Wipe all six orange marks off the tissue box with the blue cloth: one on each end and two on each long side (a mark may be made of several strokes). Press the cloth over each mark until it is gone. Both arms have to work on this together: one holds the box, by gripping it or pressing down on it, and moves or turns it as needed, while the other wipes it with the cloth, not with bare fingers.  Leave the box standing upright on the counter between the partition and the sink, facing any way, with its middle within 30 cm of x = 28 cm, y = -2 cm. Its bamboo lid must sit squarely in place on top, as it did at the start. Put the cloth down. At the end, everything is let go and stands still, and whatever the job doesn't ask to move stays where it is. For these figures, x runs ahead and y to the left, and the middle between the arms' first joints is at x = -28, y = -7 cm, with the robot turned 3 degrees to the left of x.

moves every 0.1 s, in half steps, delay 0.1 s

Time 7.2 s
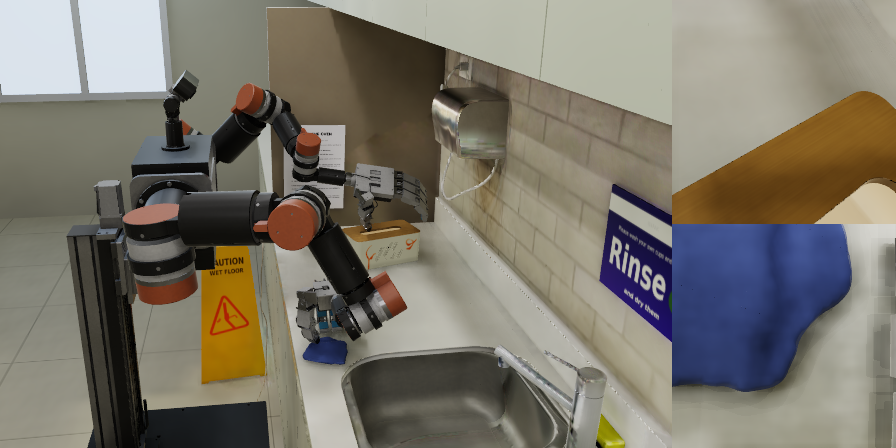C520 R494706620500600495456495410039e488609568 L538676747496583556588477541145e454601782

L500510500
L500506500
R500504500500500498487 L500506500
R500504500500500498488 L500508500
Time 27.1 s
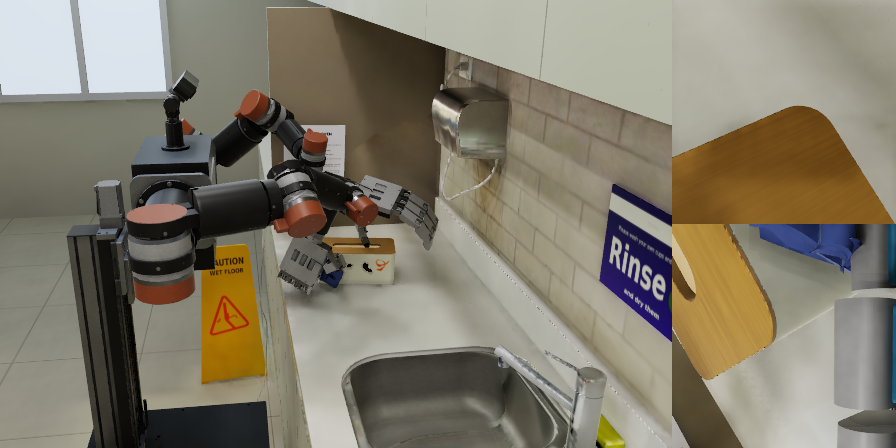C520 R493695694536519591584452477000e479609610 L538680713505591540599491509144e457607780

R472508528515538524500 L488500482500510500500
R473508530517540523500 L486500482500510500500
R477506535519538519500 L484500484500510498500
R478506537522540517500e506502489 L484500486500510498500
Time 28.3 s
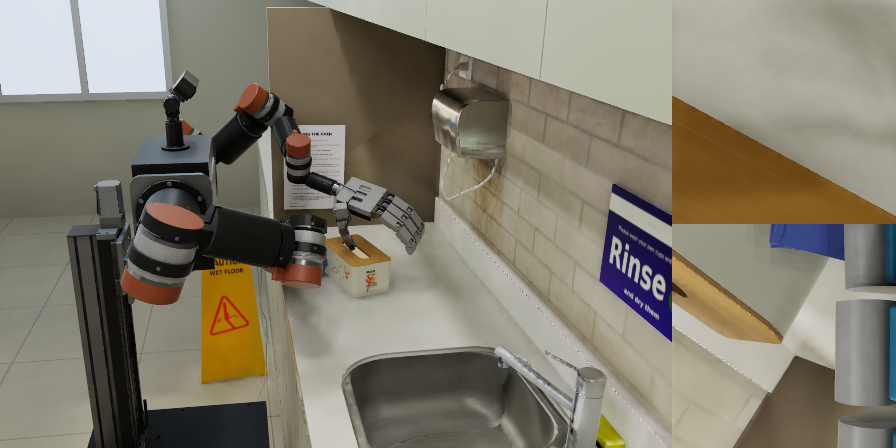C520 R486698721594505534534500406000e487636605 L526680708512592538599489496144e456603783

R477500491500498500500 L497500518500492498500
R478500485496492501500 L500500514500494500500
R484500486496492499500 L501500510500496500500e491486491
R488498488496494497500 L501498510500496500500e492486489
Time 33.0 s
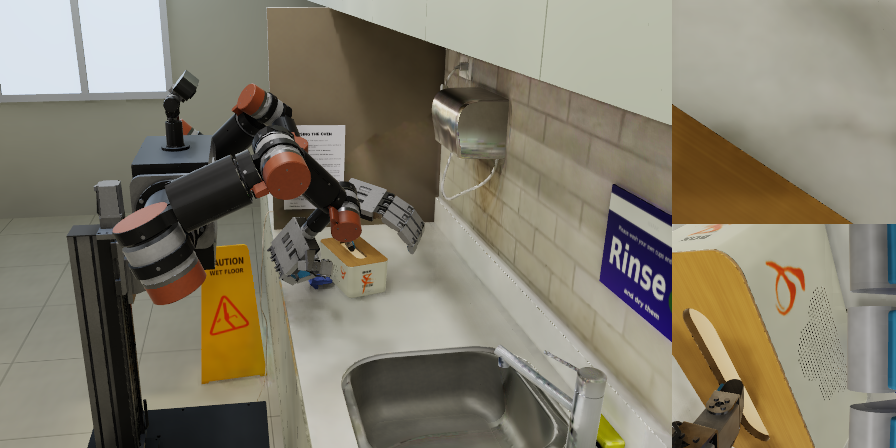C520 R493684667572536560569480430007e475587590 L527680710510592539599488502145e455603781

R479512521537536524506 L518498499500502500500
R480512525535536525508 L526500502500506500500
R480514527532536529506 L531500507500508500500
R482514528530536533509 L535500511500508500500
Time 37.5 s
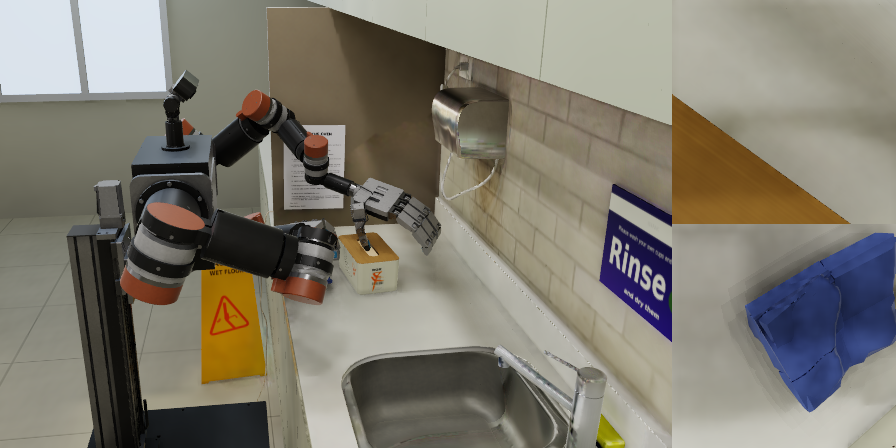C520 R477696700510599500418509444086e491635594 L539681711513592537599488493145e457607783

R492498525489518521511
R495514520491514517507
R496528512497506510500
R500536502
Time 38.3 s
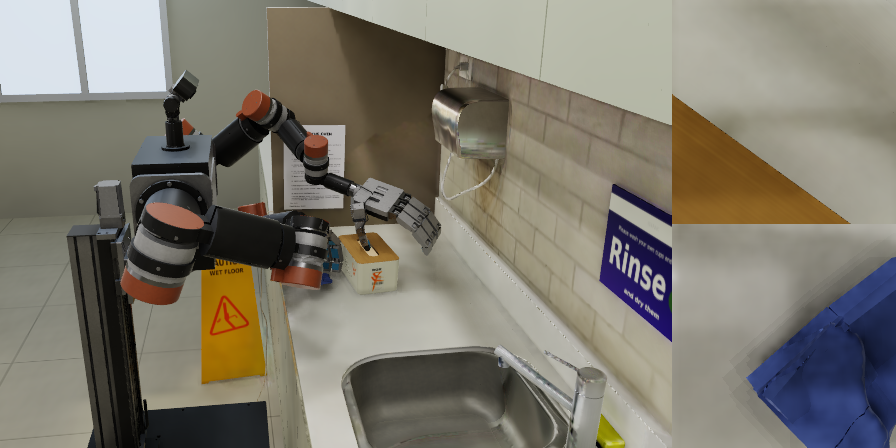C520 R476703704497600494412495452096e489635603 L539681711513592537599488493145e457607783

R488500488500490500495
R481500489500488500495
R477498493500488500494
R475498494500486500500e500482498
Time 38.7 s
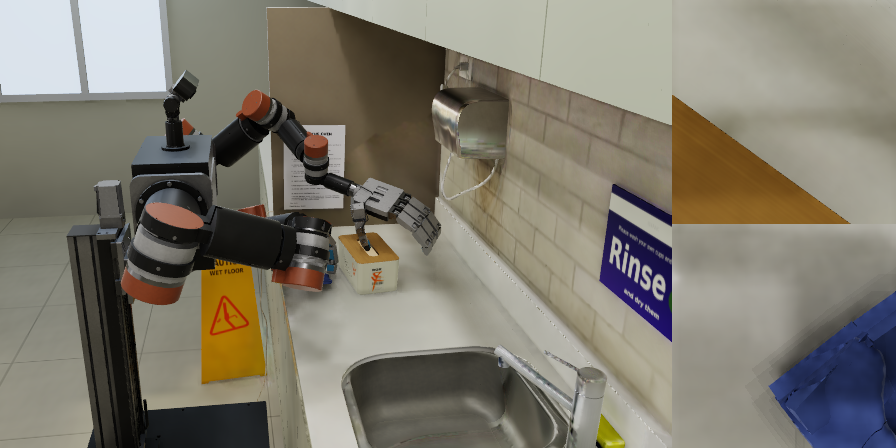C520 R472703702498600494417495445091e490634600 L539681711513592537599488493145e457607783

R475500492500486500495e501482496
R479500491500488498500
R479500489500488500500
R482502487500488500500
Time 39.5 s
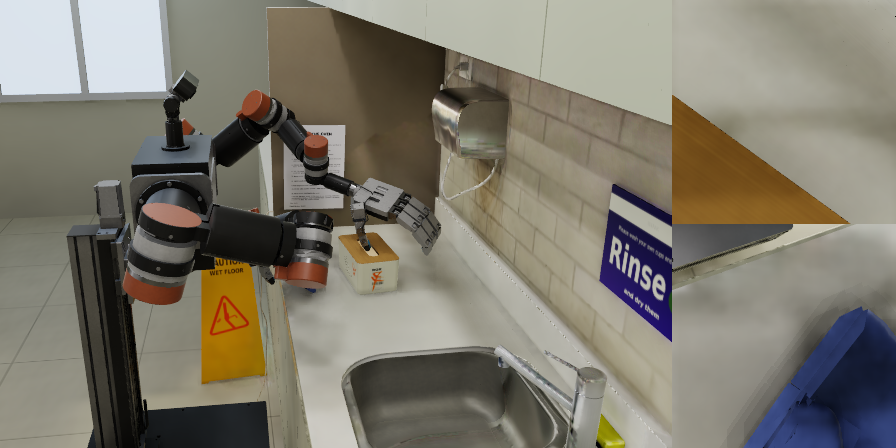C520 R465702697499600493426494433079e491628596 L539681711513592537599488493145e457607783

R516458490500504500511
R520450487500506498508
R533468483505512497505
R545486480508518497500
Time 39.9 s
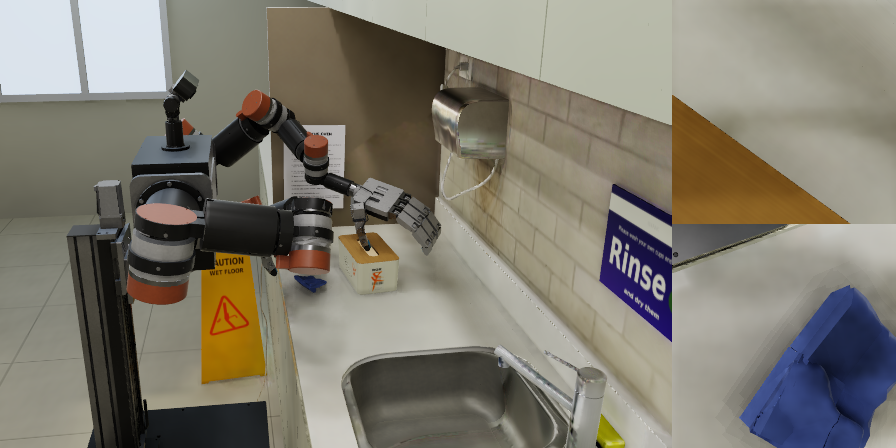C520 R470694695500600495422496437089e491622594 L539681711513592537599488493145e457607783

R544502478508518499500e503502490
R541508482507518497500e500506498
R533510485505514495500
R522508489506510499500
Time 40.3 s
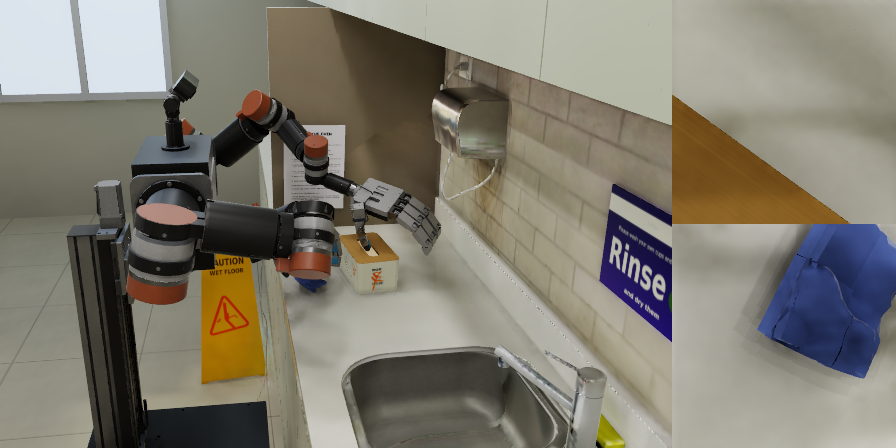C520 R478694691501600500415501447089e491623591 L539681711513592537599488493145e457607783

R511504494
Re497492504
Re497490506
hold
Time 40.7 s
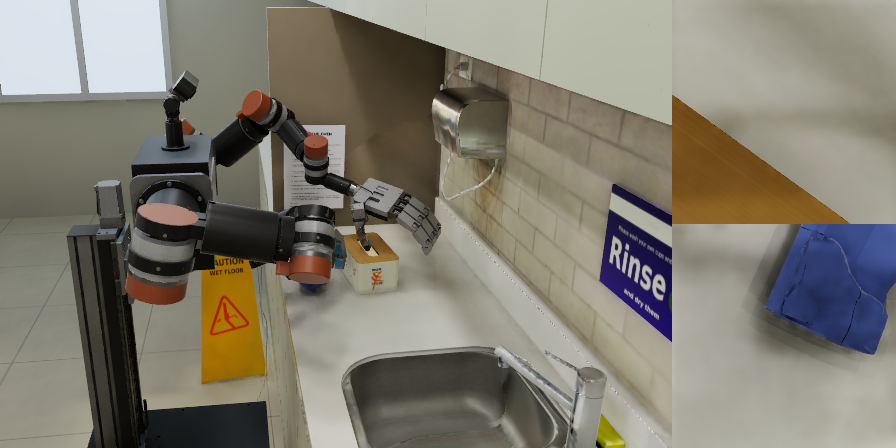C520 R480695690501600502414502449089e492625591 L539681711513592537599488493145e457607783

hold
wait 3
R506506503497502493500
R514512504496502489500
R511518506496502489495
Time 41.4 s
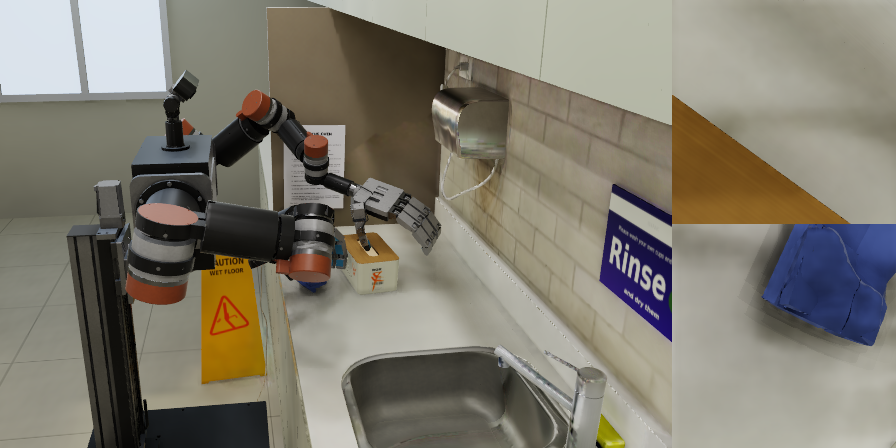C520 R481696690506600500413505450090e491625593 L539681711513592537599488493145e457607783

R512524504497502490495
R508522503497502492500 Le506510513
R502520502 Le506512513
R498520502
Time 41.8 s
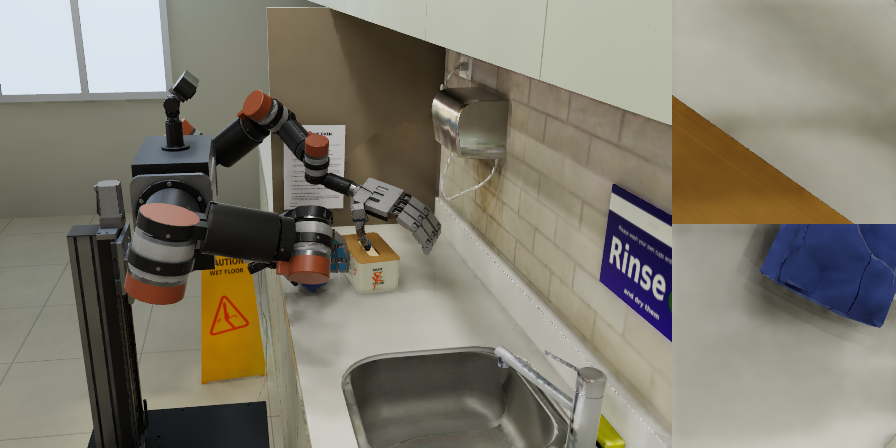C520 R483701691512599498413509451084e490628596 L539681711513592537599488493144e458608784

R500518500
R500516500
R500516500
R498510500
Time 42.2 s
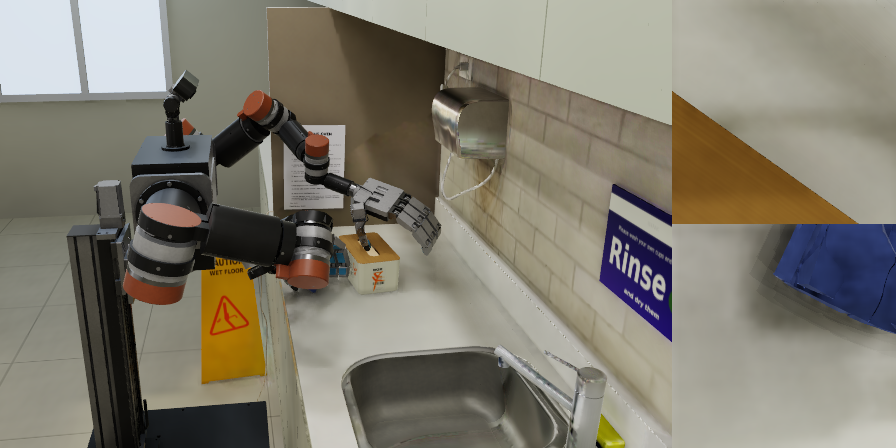C520 R483704691512599498413509451084e490631597 L539681711514592537599488493144e458608784

R504502501
R512500504
R514500504
R510500501
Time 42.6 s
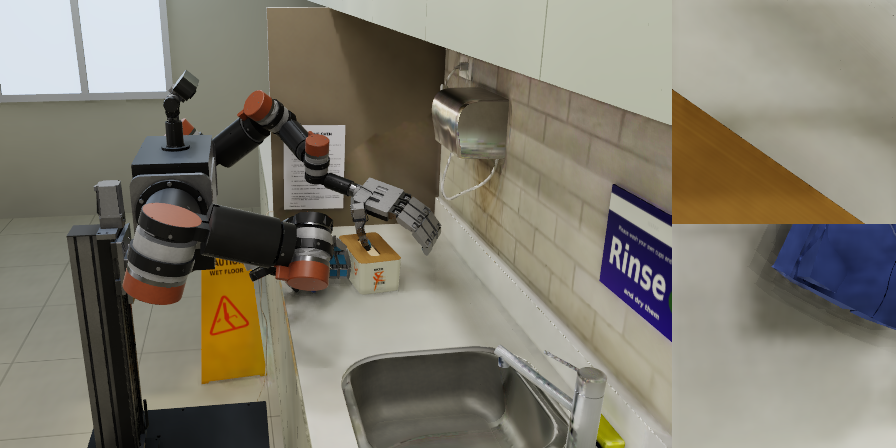C520 R485705691511599498413509451084e490632597 L539681711514592537599488493143e458609785

R508500501 L502498500
R508498503 L506498503e503506507
R506498501 L504498503e503508507
R503500496502500502500 L502500500
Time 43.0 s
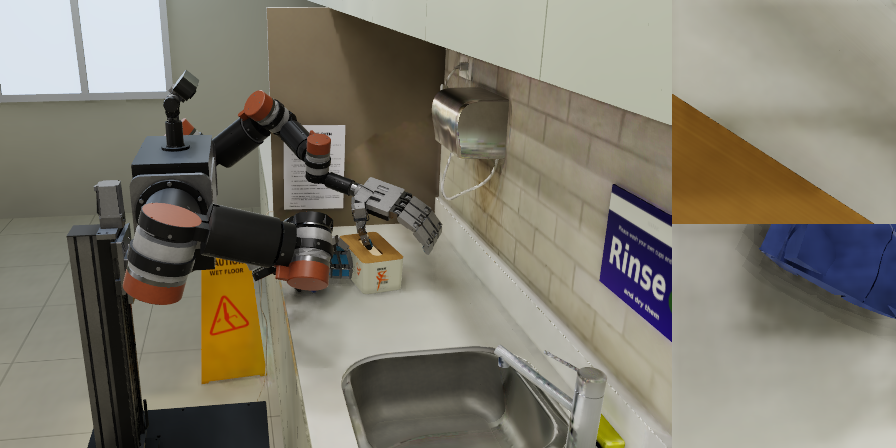C520 R486705692512599498413509451084e491631596 L540681712514592537599488493143e458609785

R501502494 L504500501
R499502494 L504498501
R499500494502500502500
R499500496 L502500500
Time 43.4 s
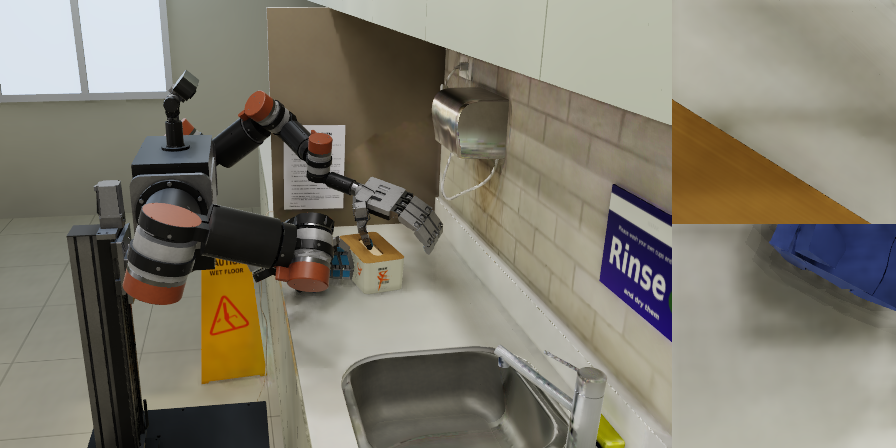C520 R486705691510599499413508451084e491632595 L541681712513592537599488493144e458609785

R499502496
R499500496502502502500
R501500494
R501502496
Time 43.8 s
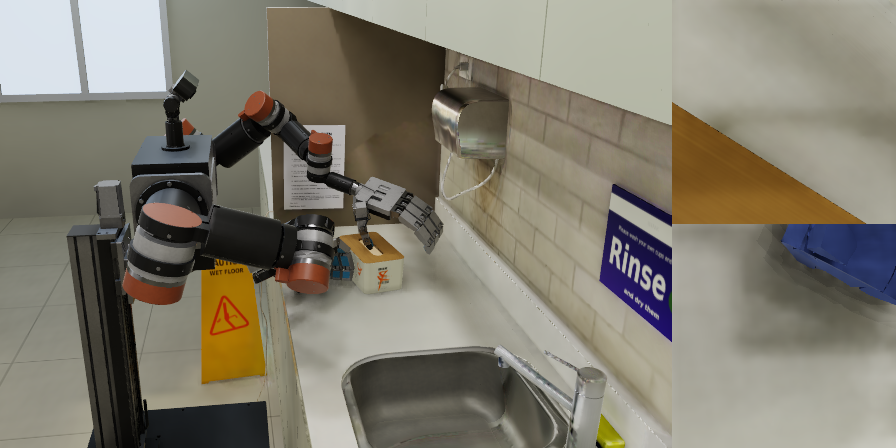C520 R486705690509600500412508452084e491632594 L541681712513592537599488493144e458609785

R499502496500500502500e498490502
R499500496e498488502
R501498496502500502500
R499500496
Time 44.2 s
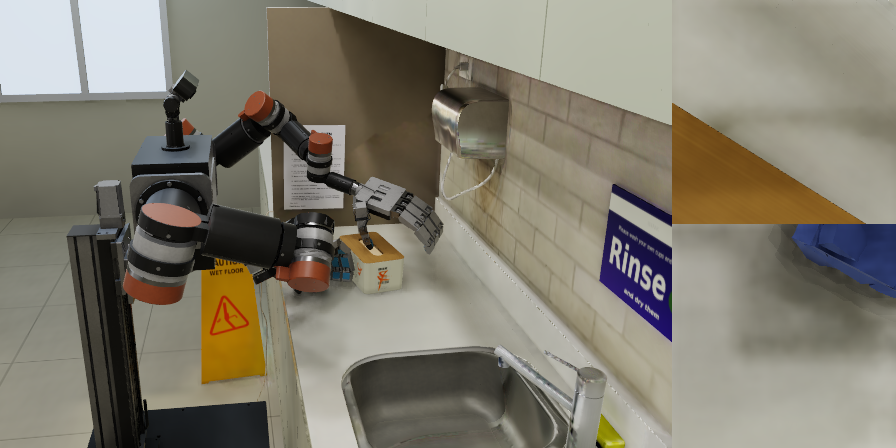C520 R486705689507600500412506452084e491631594 L541681712513592537599488493144e458609785

R500500498500500500490
R500498500500500500490
R500500500500500500490
R500500500500500500492e497490510
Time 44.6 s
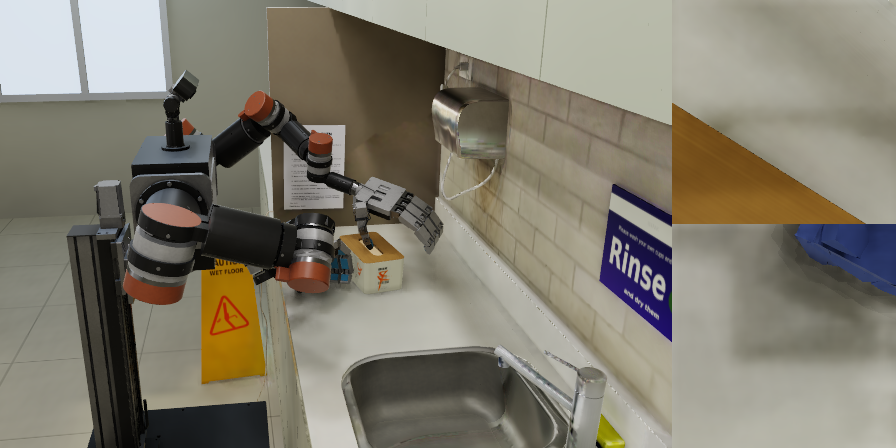C520 R486705688507600500412506452069e491631593 L541681712513592537599488493144e458609785

R500500500500500500489e496488512
R500502500500500500492
R500502500500500500491
R500502500500500500492
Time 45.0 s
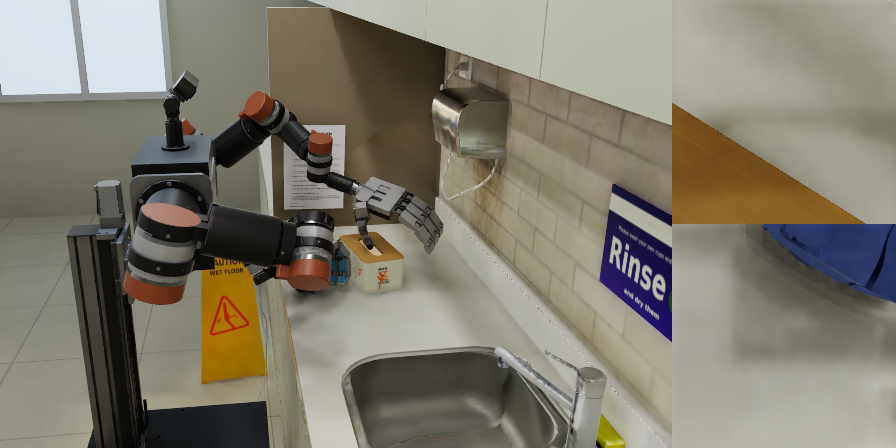C520 R486705688507600500412506452052e491630594 L541681712513592537599488493144e458610785

hold
hold
hold
hold
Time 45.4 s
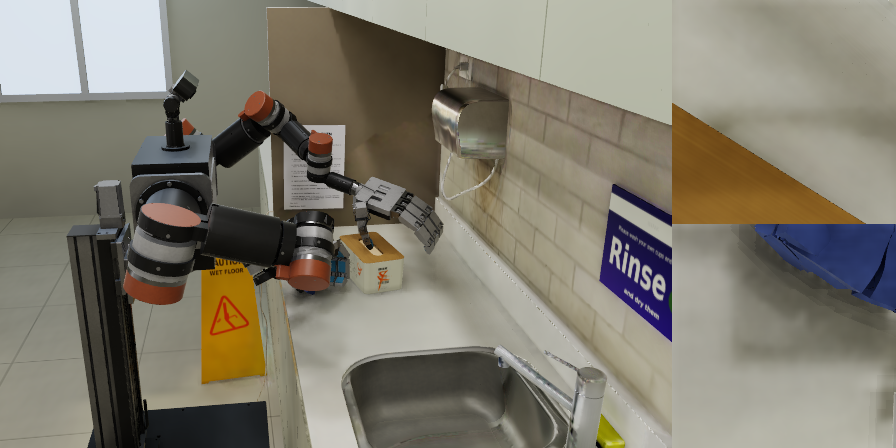C520 R486705688507600500412506452047e491630594 L541681712513592537599488493144e458610785

hold
hold
hold
R500500500500500500496
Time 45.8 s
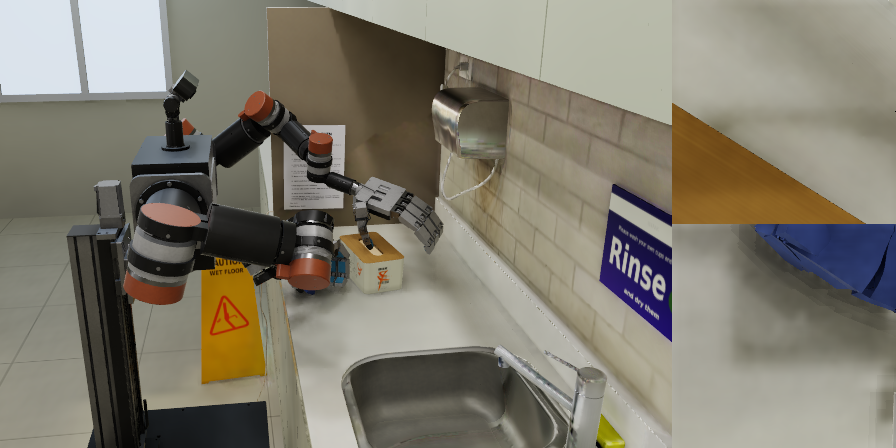C520 R486705688507600500412506452047e491630594 L541681712513592537599488493144e458610785

R500502500
R500502500500500500496
R500502500
R500504500500500500495
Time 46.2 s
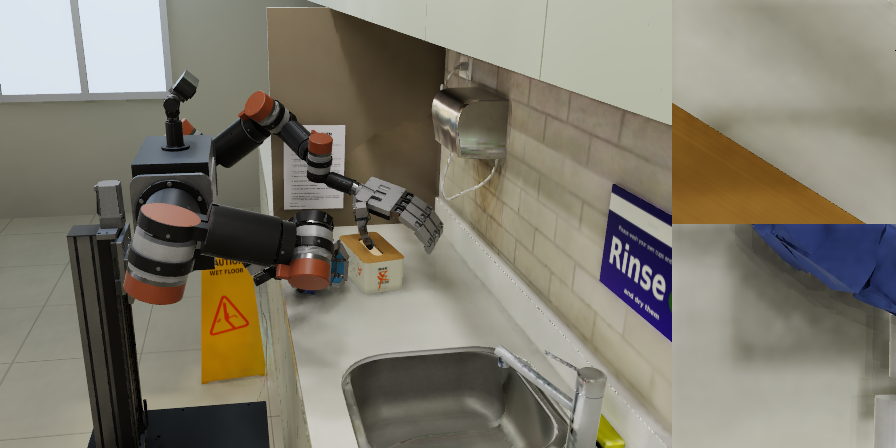C520 R486706688507600501412506452038e491630595 L541681712513592537599488493144e458610785

R500504500
hold
hold
hold
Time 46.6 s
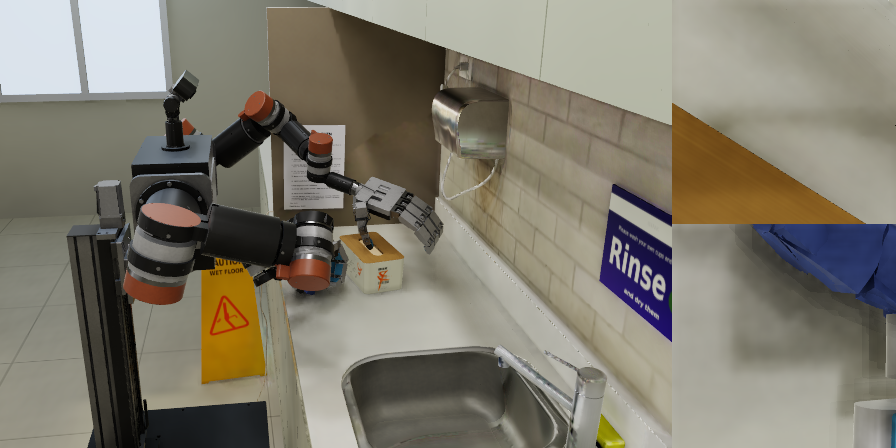C520 R486706689507600501412506452033e491631595 L541681712513592537599488493144e458610785

hold
hold
hold
hold
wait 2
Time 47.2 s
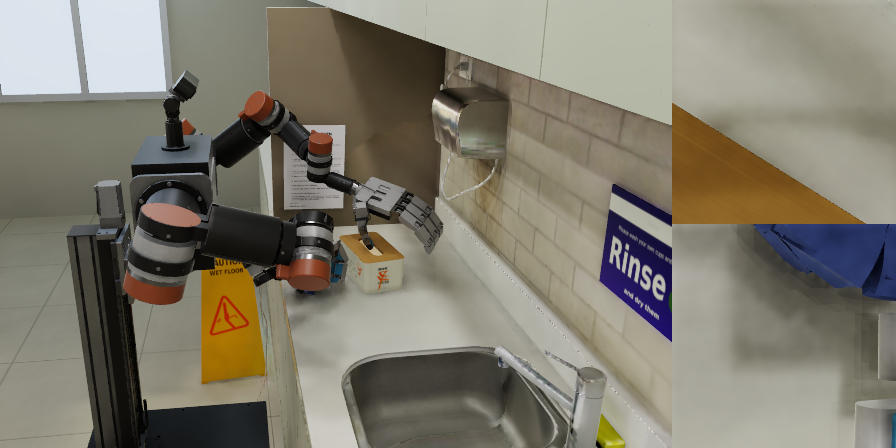C520 R486706689507600501412506452032e491631595 L541681712513592537599488493144e458610785

hold
hold
hold
hold
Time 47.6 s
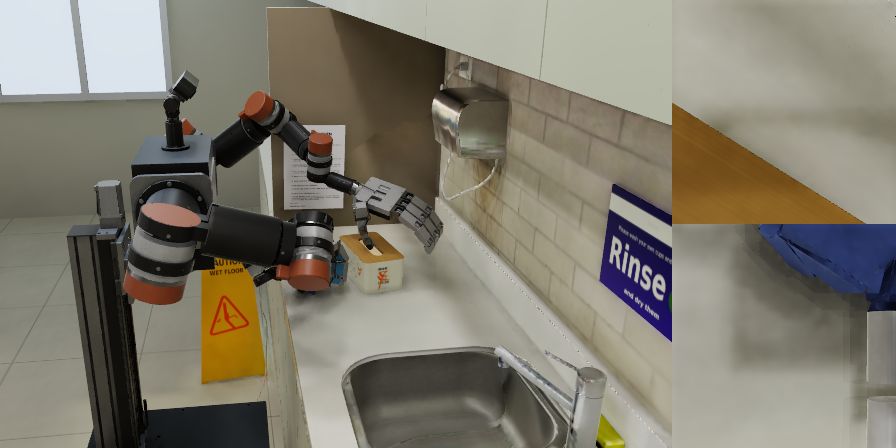C520 R486706688507600501412506452032e491631595 L541681712513592537599488493144e458610785

hold
hold
hold
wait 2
R500498500500500500495
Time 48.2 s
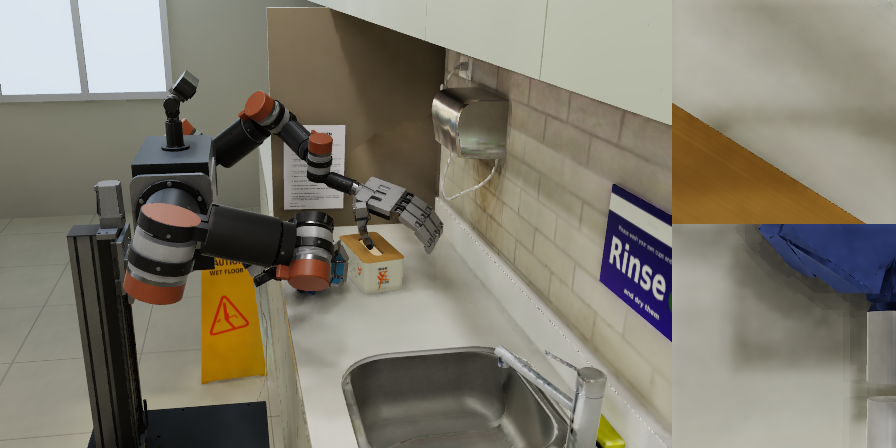C520 R486706688507600501412506452032e491631595 L541681712513592537599488493144e458610785

R500496500500500500495
R500494500500500500496
R500494500500500500495
R500494500500500500496
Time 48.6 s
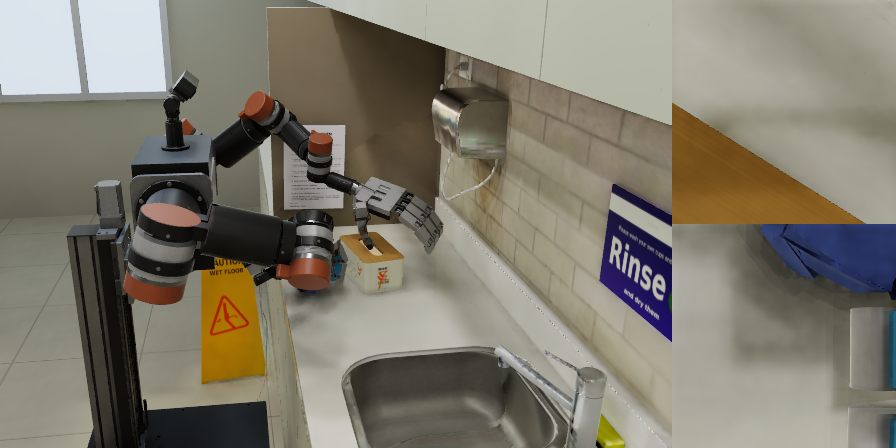C520 R486705688507600500412506452018e491630595 L541681712513592537599488493144e458610785

R500496500500500500495
R500496500500500500495
R500494500
R500496500500500500491
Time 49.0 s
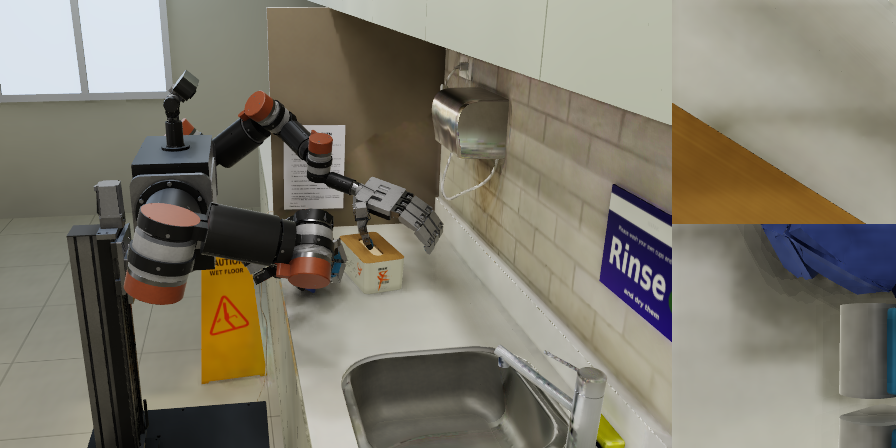C520 R486704688507600500412506452011e491629594 L541681712513592537599488493144e458610785

R500498500500500500492
hold
hold
hold
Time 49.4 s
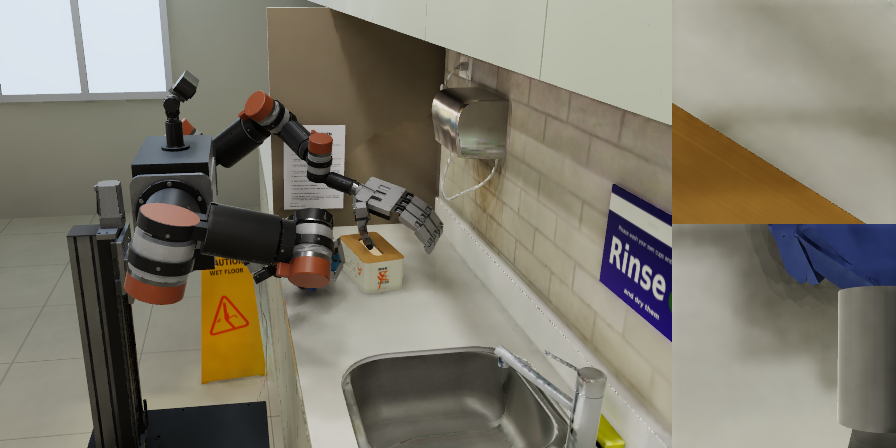C520 R486704688507600500412506452000e491629594 L541681712513592537599488493144e458610785

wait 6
R500496500
R500490500
R500486500
R500484500
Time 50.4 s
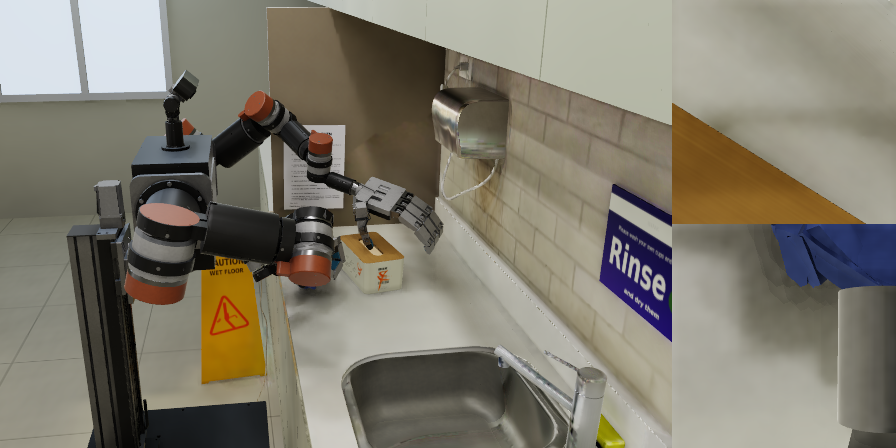C520 R486702688507600500412506452000e491627594 L541681712513592537599488493144e458610785

R500486500
R500488500
R500494500
hold
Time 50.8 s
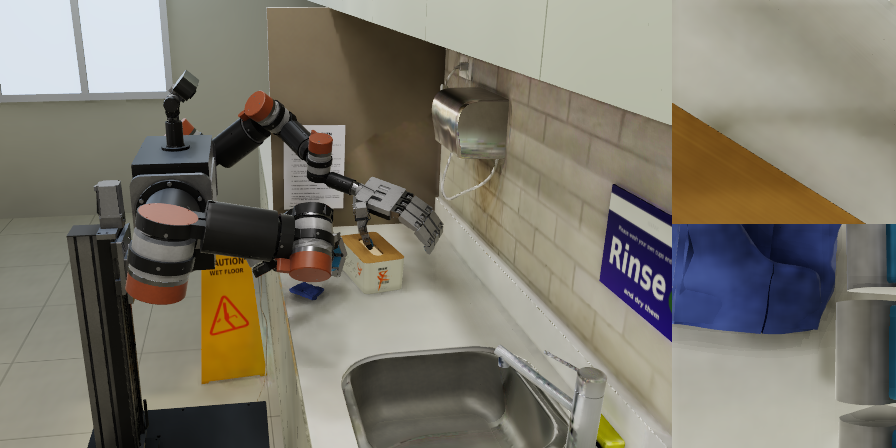C520 R486700688507600500412506452000e491625594 L541681712513592537599488493144e458610785

hold
hold
hold
hold
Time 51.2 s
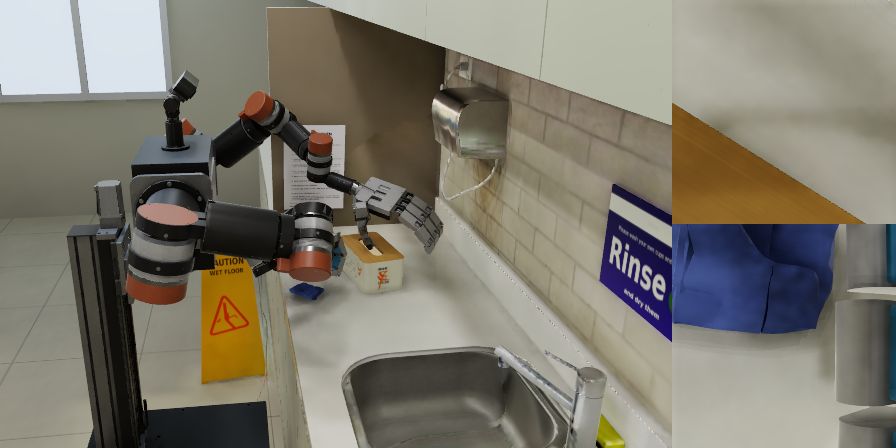C520 R486700688507600500412506452000e491625594 L541681712513592537599488493144e458610785

hold
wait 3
R501500506498500502516
R503502510497500506516
R503500508499500504509
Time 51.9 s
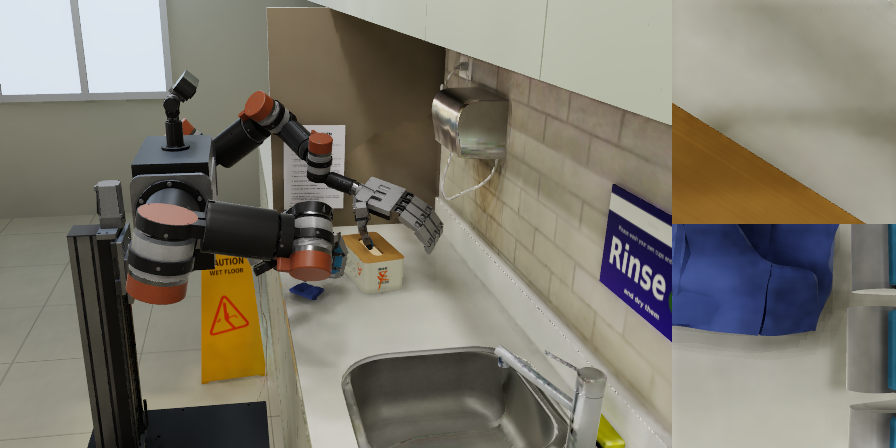C520 R486700689505600499412504452009e491625594 L541681712513592537599488493144e458610785

R501500508497500504516
R501500510497500504516
R503498510497500504508
R501504504497500504506
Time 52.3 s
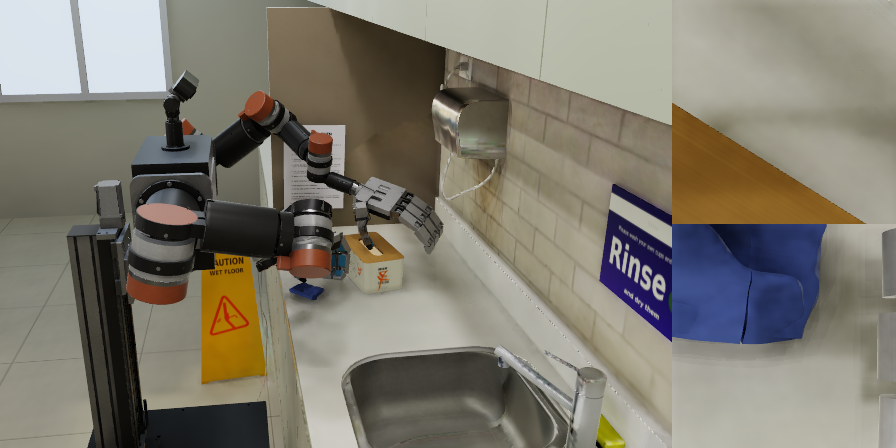C520 R486701691502600497412500452028e490624595 L541681712513592537599488493144e458610785

R500506502499500504506
R500506500
R502506500498500502500
R500506500
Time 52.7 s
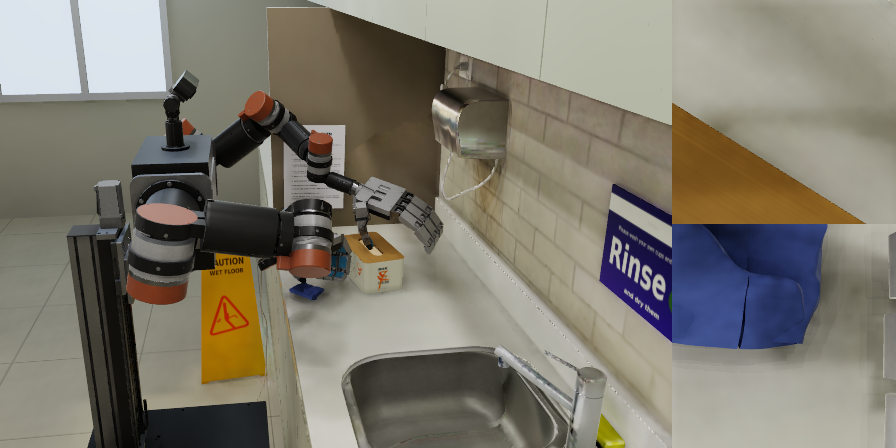C520 R486702691499600496412498452033e490623595 L541681712513592537599488493144e458610785

R500504500500500502500
R500504500499500504500
hold
R500502500
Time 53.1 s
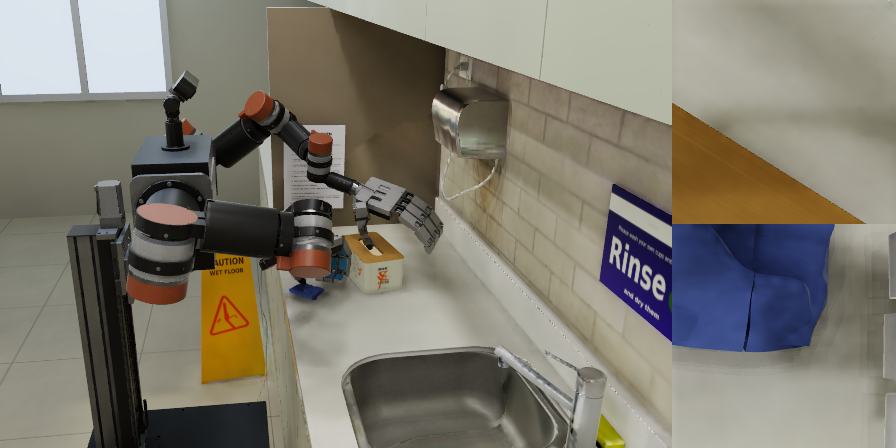C520 R486703691498600496412496452033e490624595 L541681712513592537599488493144e458610785

R500504500
R500504500
R500504500
R500506500e503514496
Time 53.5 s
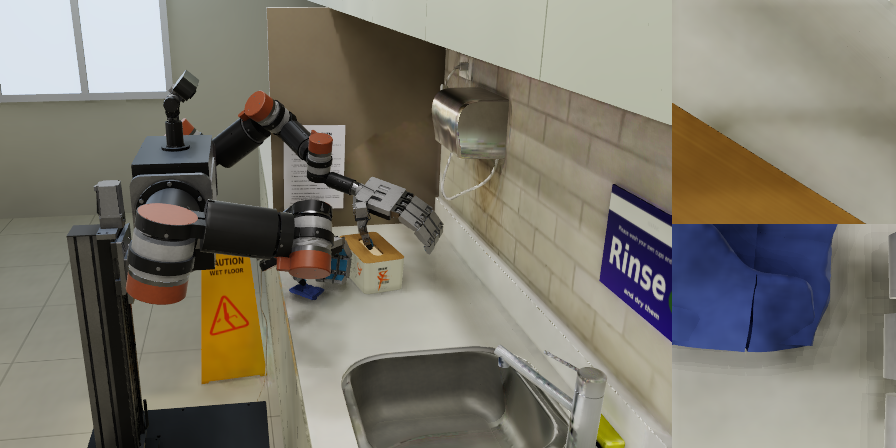C520 R486703691498600496412496452033e491624595 L541681712513592537599488493144e458610785

R500506500e503514494
hold
R500502500
R502504500
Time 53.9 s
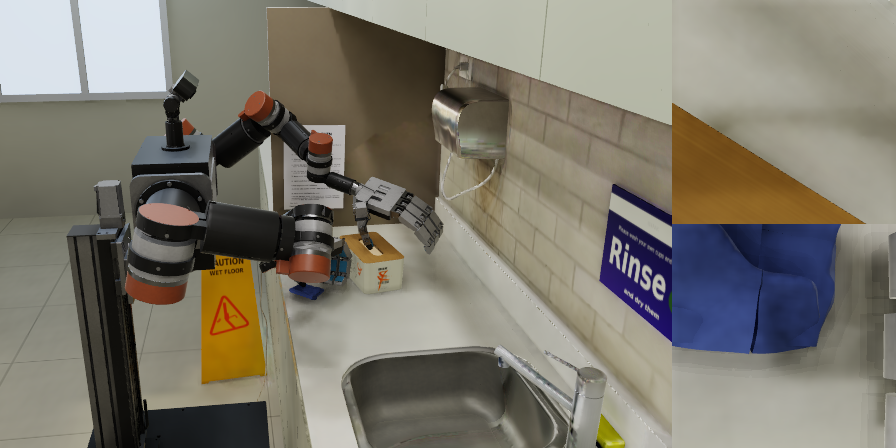C520 R486704691498600496412496452033e491626594 L541681712513592537599488493144e458610785

R500502500
hold
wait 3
R498500498
R496504497
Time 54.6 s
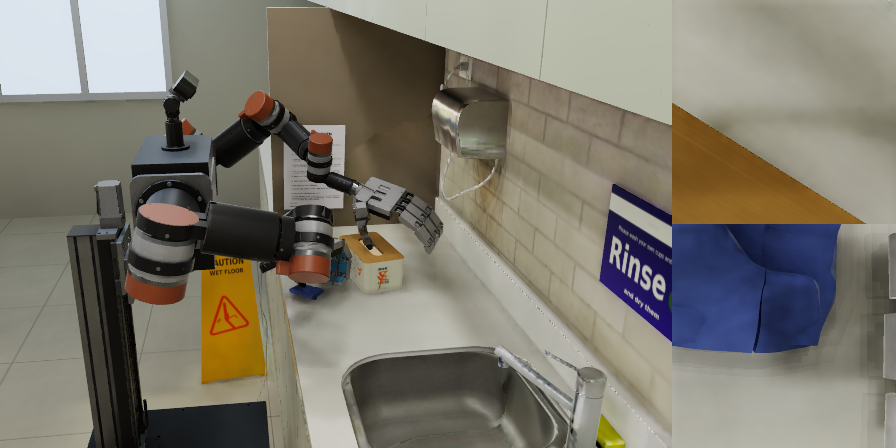C520 R486705691498600496412496452033e491627594 L541681712513592537599488493144e458610785

R496506497
R497506495
R497504495
R496502497
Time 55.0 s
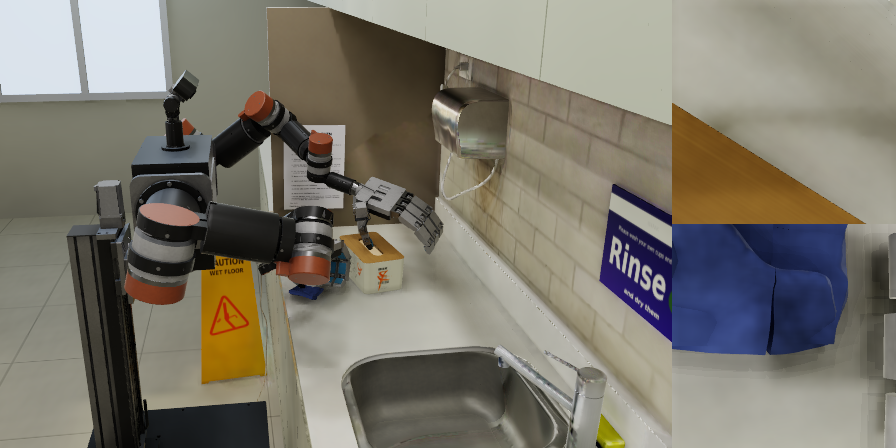C520 R485706691498600496412496452033e491627594 L541681712513592537599488493144e458610785

R498502498
R498504498
R498506498
R498504498
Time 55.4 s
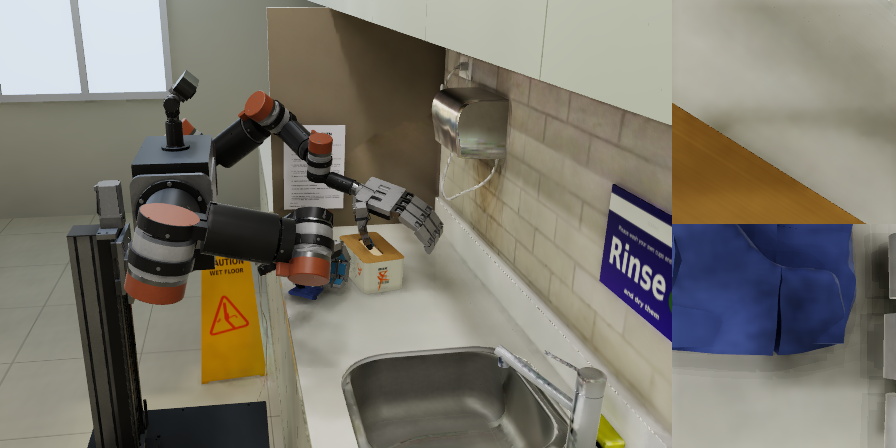C520 R485706690498600496412496452033e491628594 L541681712513592537599488493144e458610785

R498504500
hold
R500504500500500500493
R500506498498500500493
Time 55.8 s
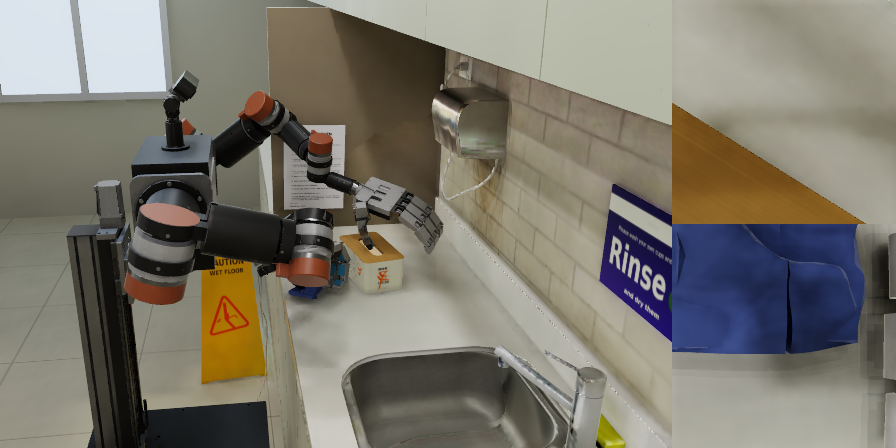C520 R485707690498600496412496452030e491628594 L541681712513592537599488493144e458610785

R500506498498500500491
R500506500500500500494
hold
hold
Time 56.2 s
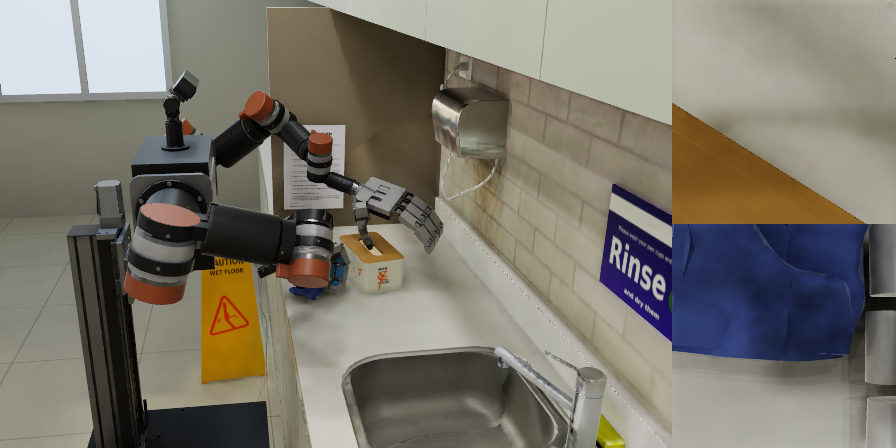C520 R485708690498600495412496452017e491629595 L541681712513592537599488493144e458610785

hold
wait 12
R500502500
R500502500500500500482
R500502500500500500482
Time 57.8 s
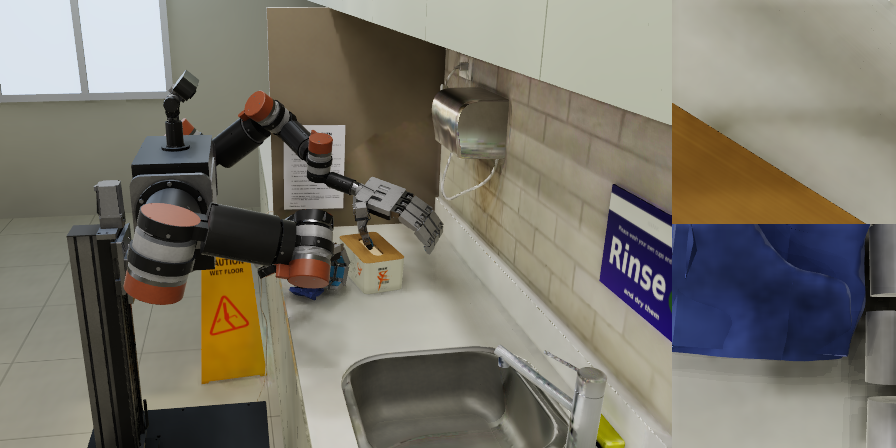C520 R485708690498600495412496452008e491629595 L541681712513592537599488493144e458610785

hold
hold
hold
R500502500
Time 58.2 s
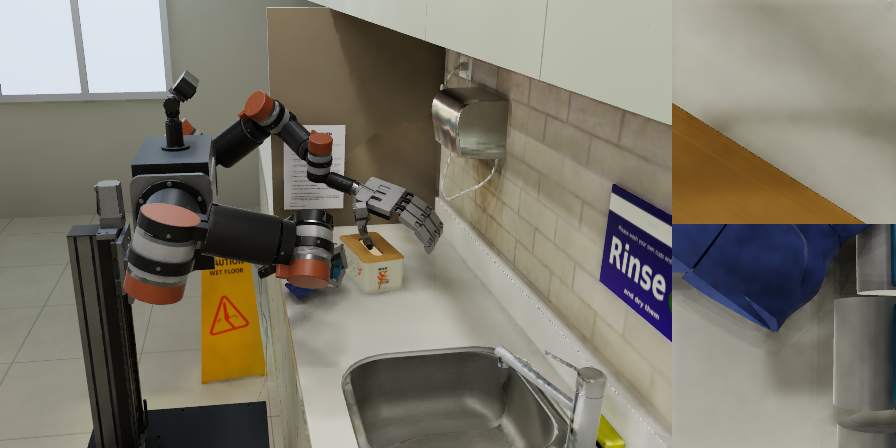C520 R485708690498600495412496452000e491629595 L541681712513592537599488493144e458610785

R500504500
hold
hold
hold
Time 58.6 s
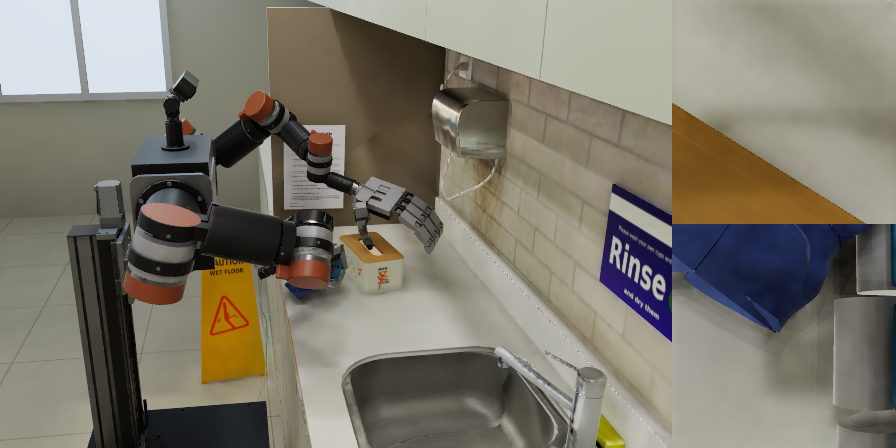C520 R485709690498600495412496452000e491630595 L541681712513592537599488493144e458610785

hold
hold
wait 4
R500494500
R500490500
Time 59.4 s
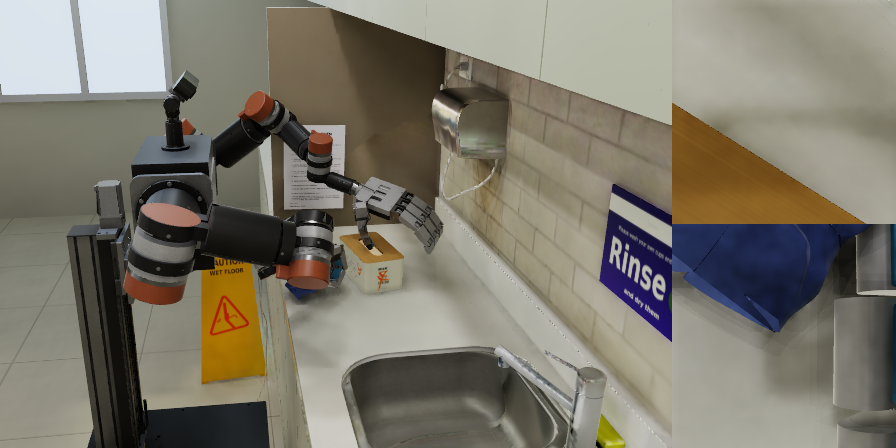C520 R485708690498600495412496452000e491629595 L541681712513592537599488493144e458610785

R500486500
R500484500
R500484500
R500484500
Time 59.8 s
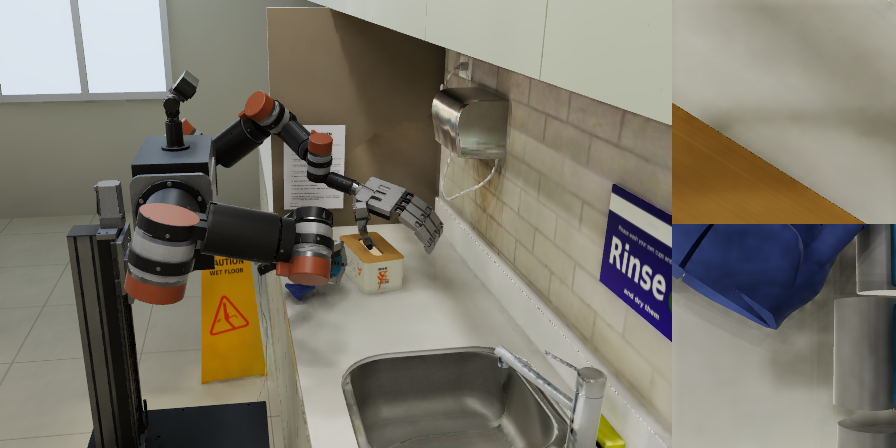C520 R485705690498600495412496452000e491627594 L541681712513592537599488493144e458610785

R500492500
hold
hold
hold
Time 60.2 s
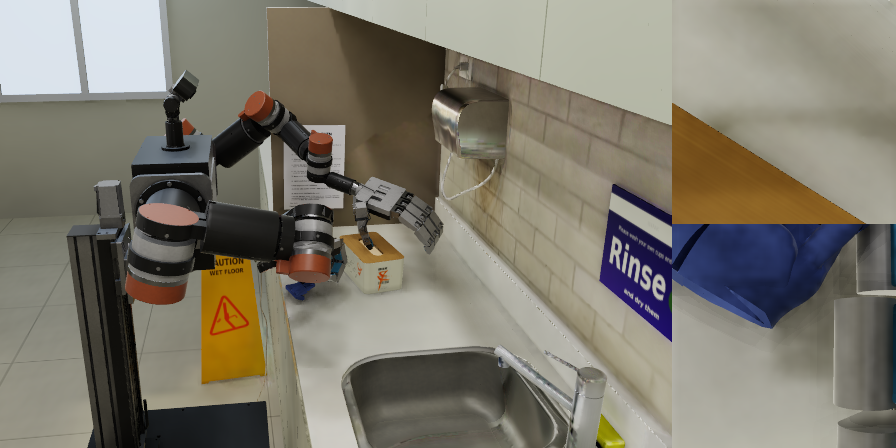C520 R485704690498600495412496452000e491625594 L541681712513592537599488493144e458610785

hold
R498492500
R498484498
R494478497
R491476495
R491478495
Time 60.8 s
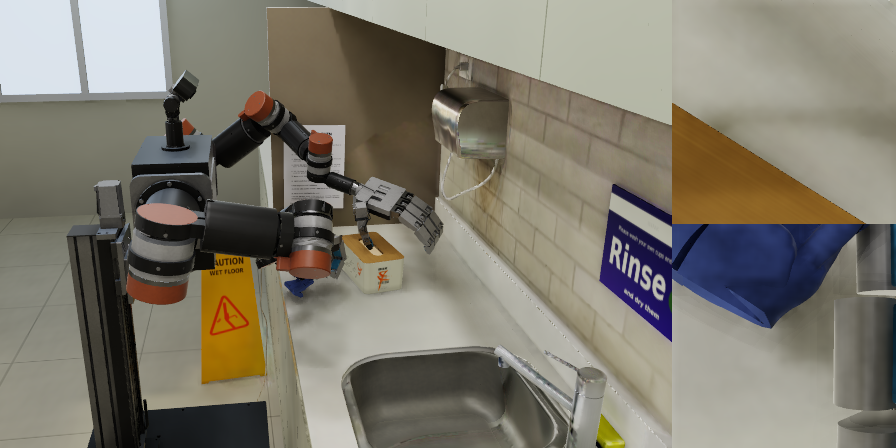C520 R483700689498600495412496452000e491622594 L541681712513592537599488493144e458610785

R491480495
R492484497
R494490497
R496494497
